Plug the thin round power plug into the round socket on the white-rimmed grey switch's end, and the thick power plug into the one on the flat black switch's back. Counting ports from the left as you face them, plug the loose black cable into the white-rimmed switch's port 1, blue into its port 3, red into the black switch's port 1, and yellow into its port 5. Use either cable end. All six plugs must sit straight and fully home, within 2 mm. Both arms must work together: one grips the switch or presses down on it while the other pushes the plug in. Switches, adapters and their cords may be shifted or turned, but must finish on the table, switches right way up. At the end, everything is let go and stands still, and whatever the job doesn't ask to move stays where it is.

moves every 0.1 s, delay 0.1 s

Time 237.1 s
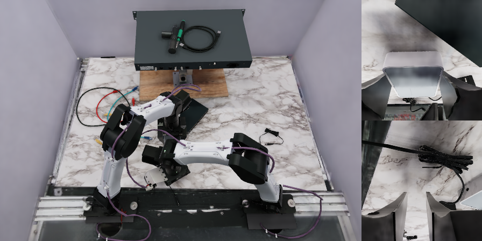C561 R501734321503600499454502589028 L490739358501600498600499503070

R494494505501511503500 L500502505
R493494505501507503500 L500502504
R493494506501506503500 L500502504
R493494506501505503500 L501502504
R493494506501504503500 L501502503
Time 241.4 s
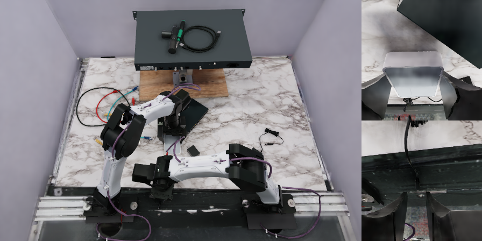C561 R480734294492600500598508481028 L490739359501600498600499503070

L501502502
L501502503
L501502503
R499505500500500497500 L501502502
R499509500501500492500 L501502502
R497513500501500492500 L501502502
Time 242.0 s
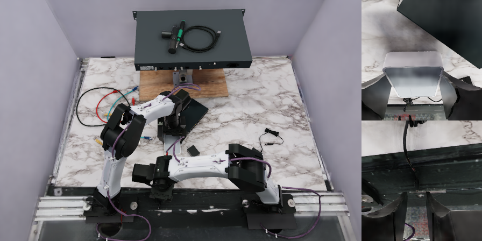C561 R479734294494600499598506480028 L490739359501600498600499503070

R499515499501499494500 L501502502
R505514500501499495500 L501502503
R507512501501500496500 L501502502
R506509502501500497500 L501502502
R505507502 L501502503
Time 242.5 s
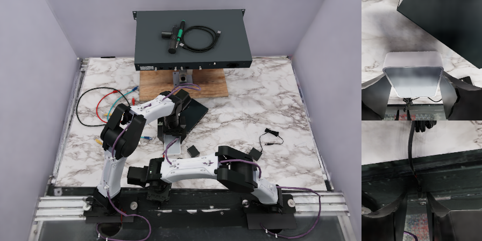C561 R479739293499600499598500481028 L490739359501600498600499503070

R505505502 L501502503
R504504502 L501502503
R504504502 L501502502
R504504502 L501502502
R504504502 L501502502
R504503502 L501502503
R504503502 L501502502
R504503502 L501502503
R504503501 L501502502
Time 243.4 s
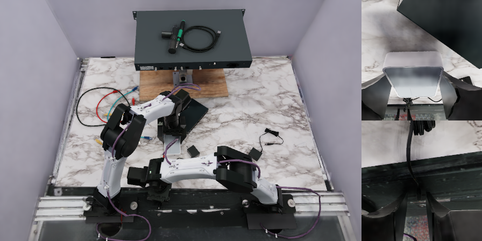C561 R479739293500600499598500481028 L490739359501600498600499503070

R503502501 L501502502
L501502502
L501502502
L501502502
L501502503
R500500500500500501472 L501502502
